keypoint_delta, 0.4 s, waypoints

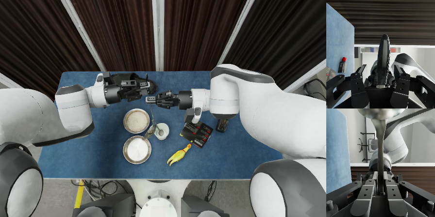R -48 626 282, -100 -1 -1, 1 -100 0, 10. L -69 629 335, 98 1 18, 1 -100 1, 50. Camera 893, 0 93 37, 100 0 0

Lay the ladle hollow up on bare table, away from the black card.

R500500500500490500500510500 L499497499499495499499504500
